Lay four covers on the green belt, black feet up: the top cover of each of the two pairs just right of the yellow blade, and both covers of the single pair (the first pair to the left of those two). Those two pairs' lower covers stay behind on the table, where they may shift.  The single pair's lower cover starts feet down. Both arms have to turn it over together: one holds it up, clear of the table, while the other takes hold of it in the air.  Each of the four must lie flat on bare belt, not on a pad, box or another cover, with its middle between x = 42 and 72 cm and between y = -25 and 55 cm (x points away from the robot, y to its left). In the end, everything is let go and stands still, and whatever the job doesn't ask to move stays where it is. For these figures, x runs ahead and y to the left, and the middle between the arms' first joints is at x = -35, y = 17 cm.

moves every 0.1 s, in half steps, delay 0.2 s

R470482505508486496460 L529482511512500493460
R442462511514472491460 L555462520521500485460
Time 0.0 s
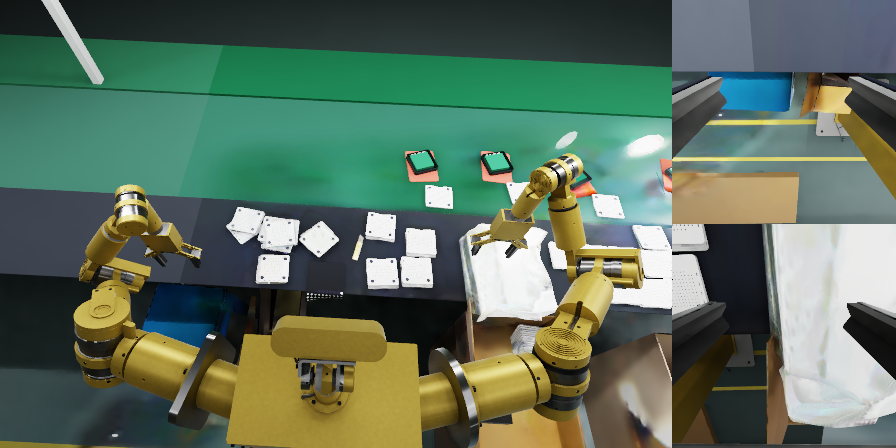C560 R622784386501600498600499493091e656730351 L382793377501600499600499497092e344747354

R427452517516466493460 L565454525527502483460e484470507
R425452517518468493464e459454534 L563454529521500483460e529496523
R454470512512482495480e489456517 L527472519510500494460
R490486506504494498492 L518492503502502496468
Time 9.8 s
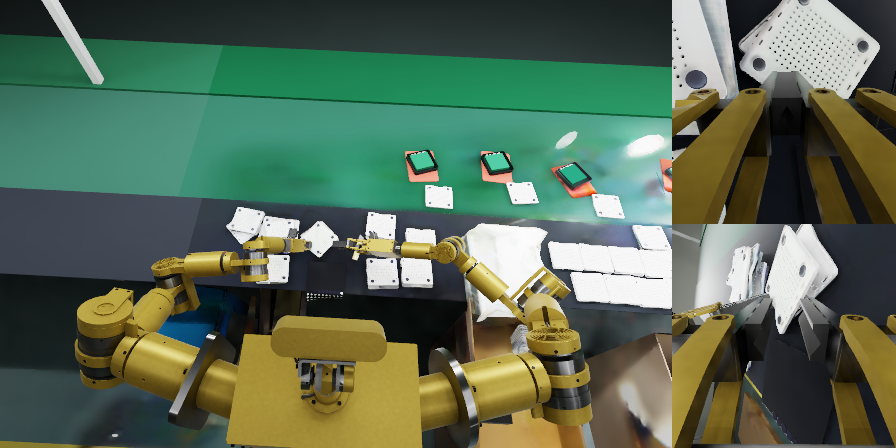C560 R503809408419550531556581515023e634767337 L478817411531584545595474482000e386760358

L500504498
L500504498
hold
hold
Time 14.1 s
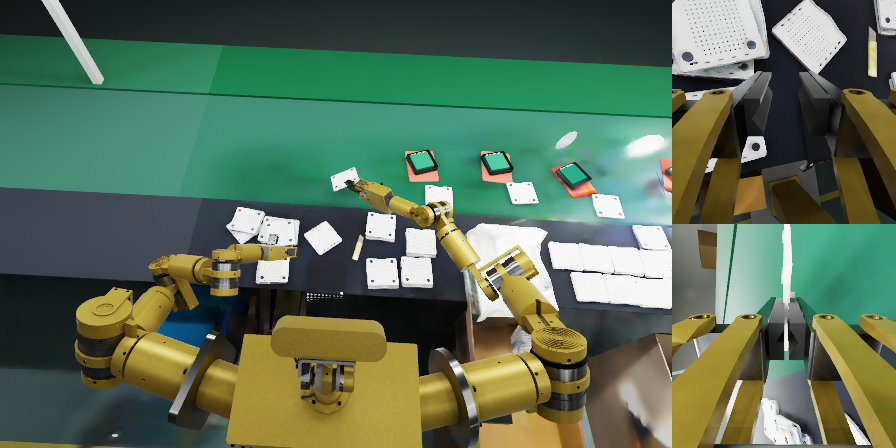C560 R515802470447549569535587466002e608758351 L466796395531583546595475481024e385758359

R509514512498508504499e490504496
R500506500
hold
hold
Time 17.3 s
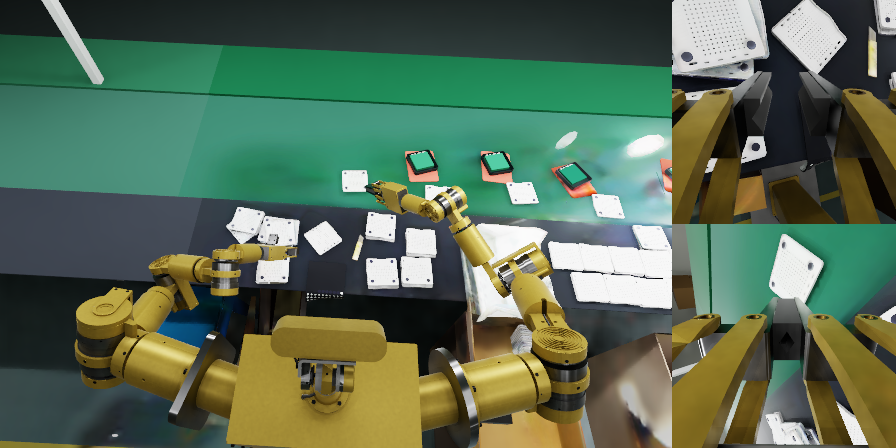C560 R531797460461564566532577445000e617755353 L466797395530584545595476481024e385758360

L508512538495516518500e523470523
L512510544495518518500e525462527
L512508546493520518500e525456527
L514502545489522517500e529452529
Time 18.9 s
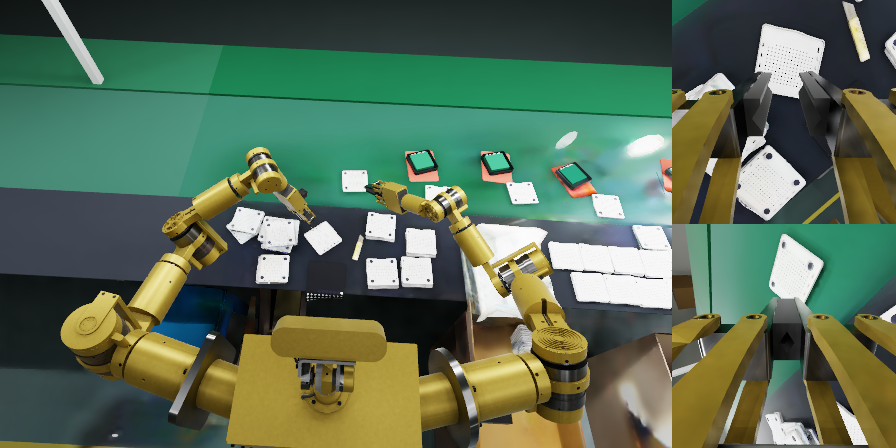C560 R531797460461564566532577445000e617755353 L480792419530595508574482435024e402727374

hold
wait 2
L504510504500502498500e500506498
L517538515498506494500e506514496
L525572529497508488500e514524491
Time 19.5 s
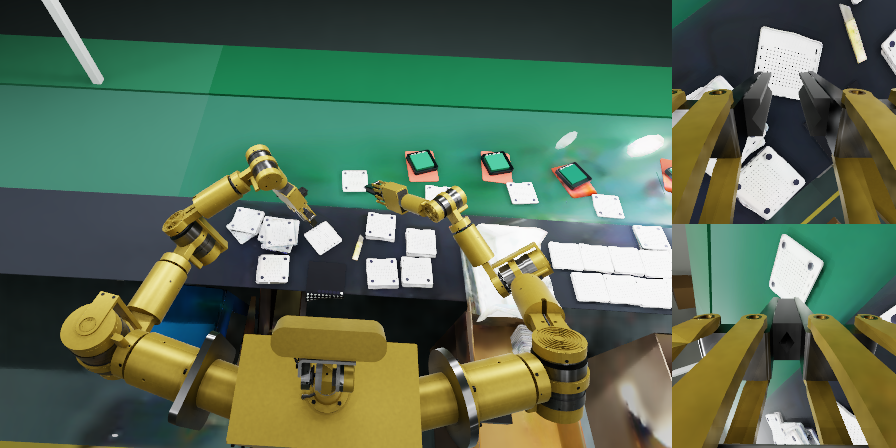C560 R531797460461564566532577445000e617755353 L481791420531595508573482434024e403726374

L520596539497508486500e515534487
L506610544499508488500e519534485
L496594536502504494500e515528487
L491566522502500498500e512518491
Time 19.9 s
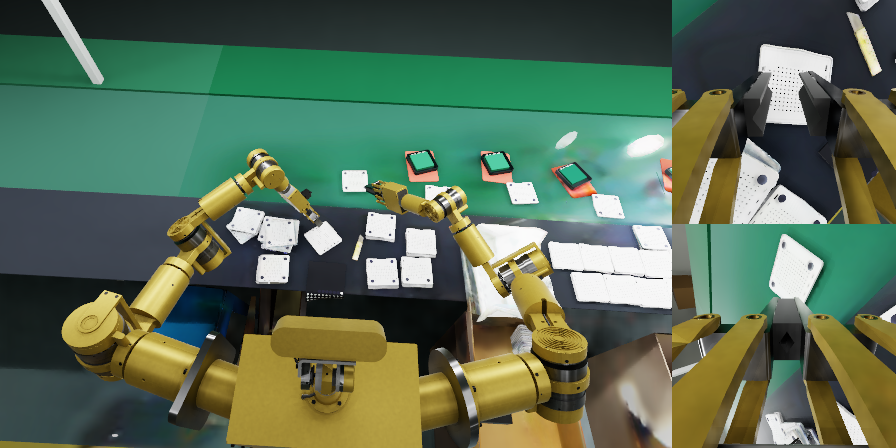C560 R531797460461564566532577445000e617755353 L485806428539592505566476429024e405730373

L496528506e502510496
L498508500
hold
hold
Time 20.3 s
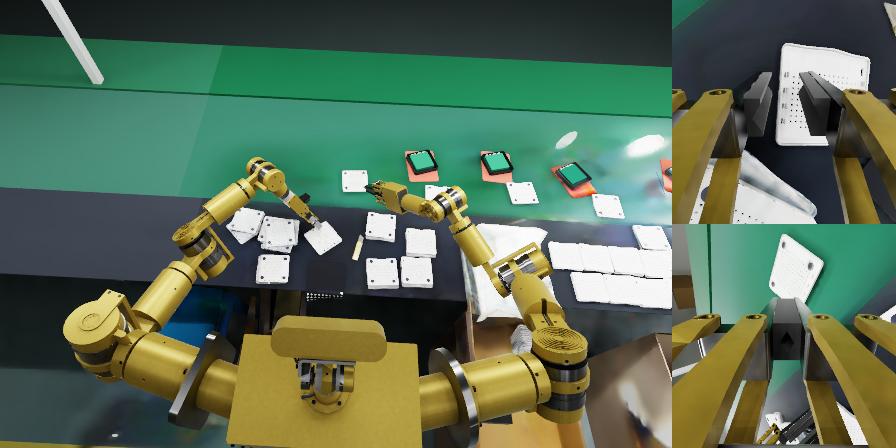C560 R531797460461564566532577445000e617755353 L485817432542591506565475428024e407734371

hold
R479510479502492500500e508506494
R428532417502470502500e525518483
R383562339500450502500e543528468
R374578283498442504500e550532462
R396572276494446506500e548528462
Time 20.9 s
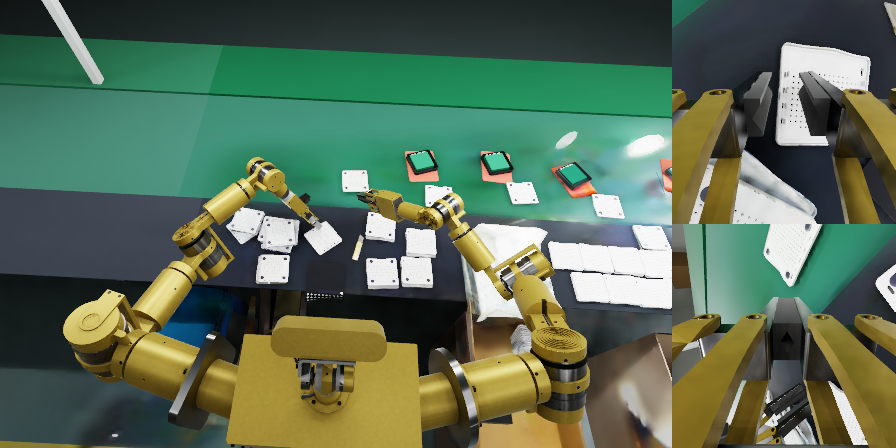C560 R520801448450562560539578451000e620757351 L485817432542591506565475428024e407734371

R439550339492466506500e533518475
R481524433496486502500e516508489
R499508486
hold
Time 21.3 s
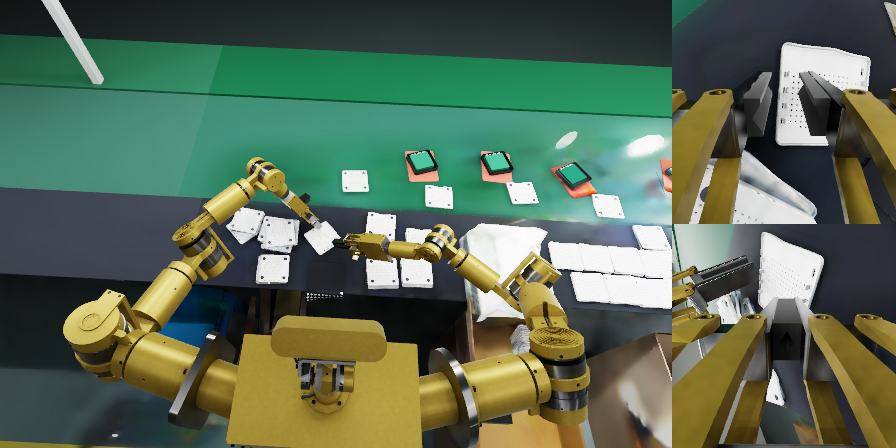C560 R502812410432561539549579463000e628762345 L485817432542591506565475428024e407734371

hold
hold
R500500500500500500524 L502502498500500498476
R500500500500500500524 L502502498500500498476
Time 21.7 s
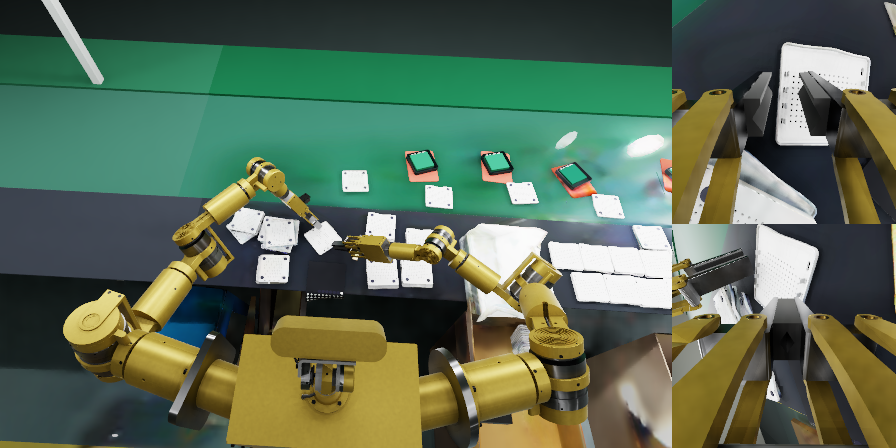C560 R502813409431562539550579463000e629762344 L485817432542591506565475428024e407734371

R500500500500500500519 L500504498500500500487
L502504498
L502504498
L504502498
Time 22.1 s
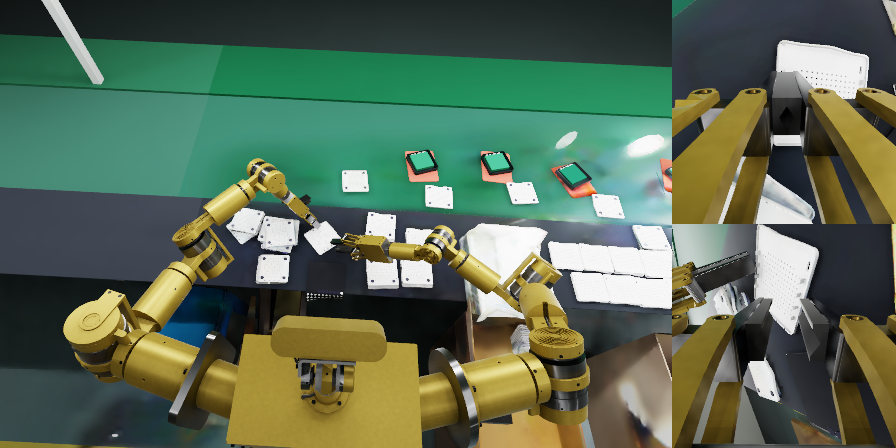C560 R502813409431562539550579463023e629762344 L485818431542591505564475428000e406734371

L504502498
L502504496
L502504496
L502504498
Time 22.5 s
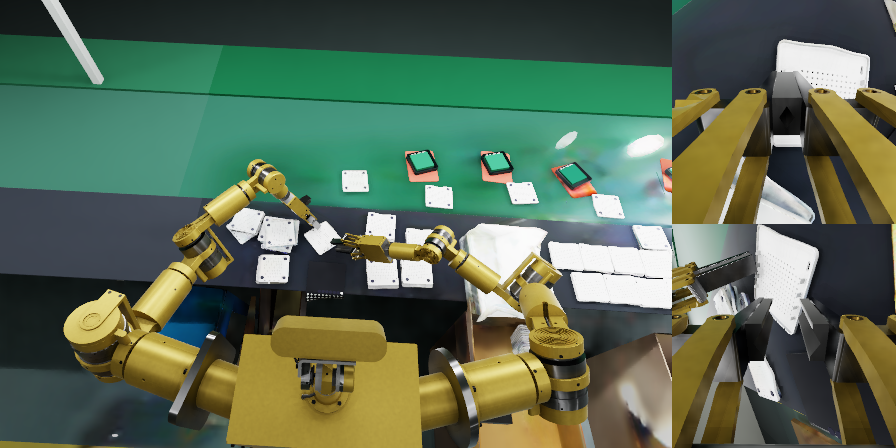C560 R502813409431562539550579463023e629762344 L486818431542591506564475428000e406735371

L502504500
L500504500
L500506500
hold
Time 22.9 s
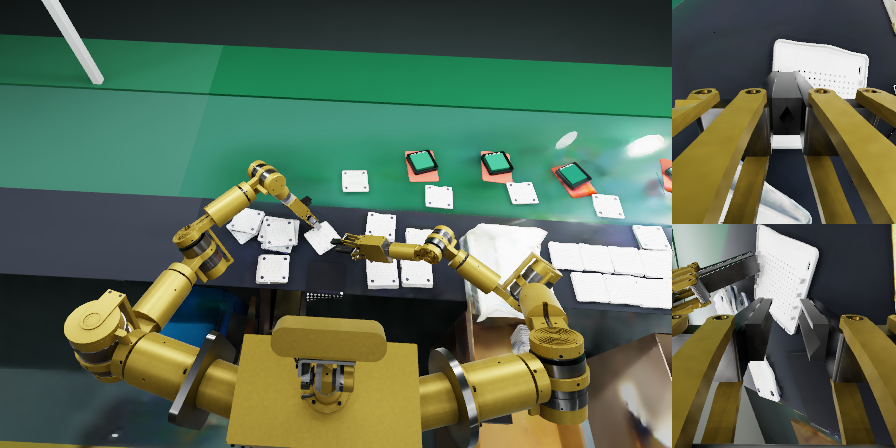C560 R502813409431562539550579463023e629762344 L486819431542590506564474428000e406735370

L500504500
hold
hold
hold
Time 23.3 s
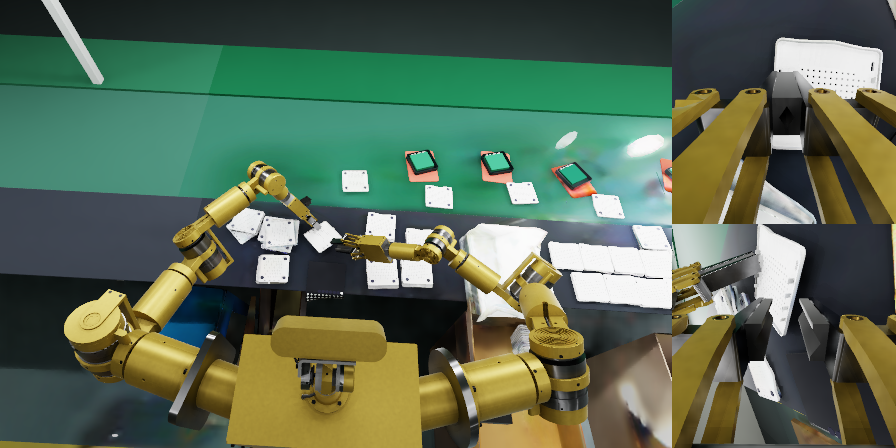C560 R502813409431562539550579463023e628762344 L486819431542590506564474428000e406735370

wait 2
R494510506
R489518513498502500500
R487522513
R486516509
R484508509
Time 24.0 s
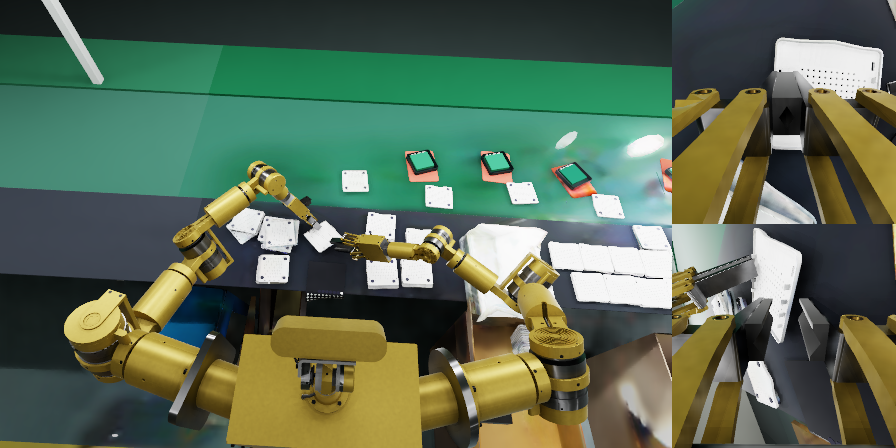C560 R501815412432562539550578463023e627762344 L486819431542590506564474428000e406735370

R476500511
R473498513
R478496509
R490498502500502500477
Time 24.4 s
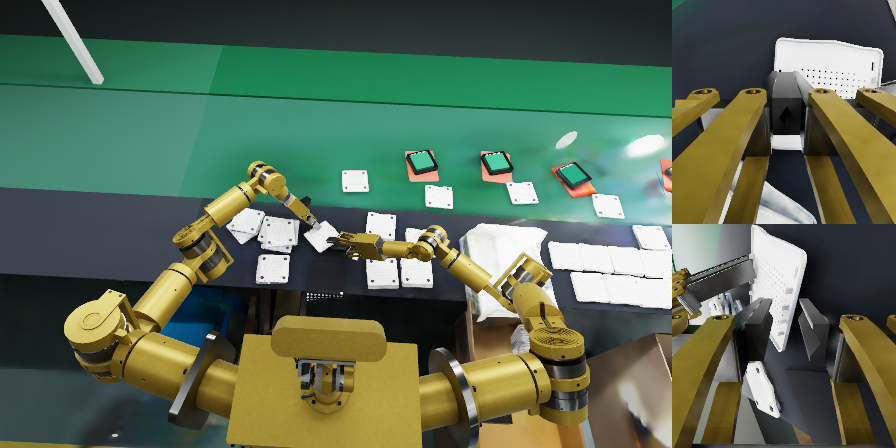C560 R498817414432562539550578462023e623763345 L486819431542590506564474428000e406735370

R496498500500502500477
R498498498500500502488
R498498500502498500490
R500500500502498498490
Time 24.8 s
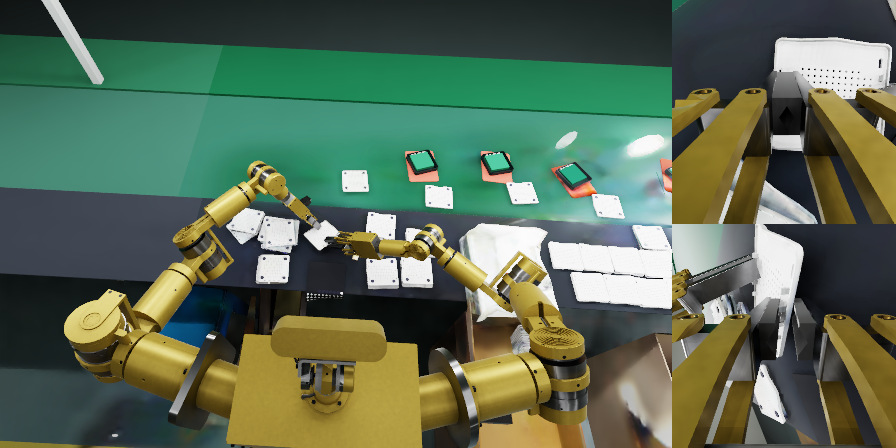C560 R496817415432562540549578461011e620763345 L486819431542590506564475428000e406735370

R500500500502498500490
R498480500 L486474497
R500460500 L472448495
R502436508500500500492 L452430496502500500536
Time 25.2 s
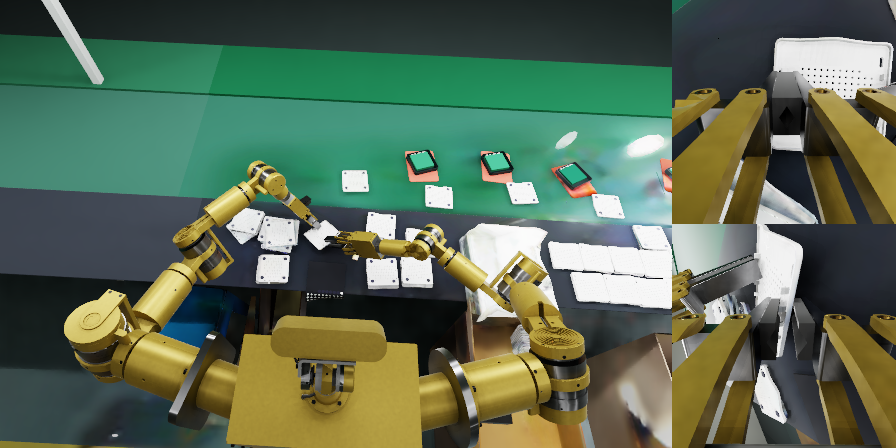C560 R495816415432561539548579462010e620762346 L485819431542591506564475428000e405735371

R505424514500500500495 L434422497502500500536
R513420531 L420422498502500500529
R520418547 L414426498500498498509
R513450533 L446458502
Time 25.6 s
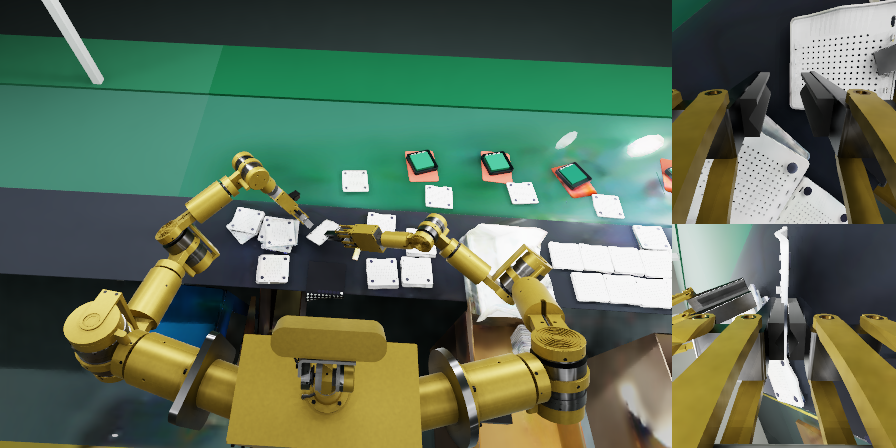C560 R496803416431562539549578462003e621758349 L475806428541591505564475428031e394734373

R505484512 L482488507
hold
hold
R500500500504498498498e500498502
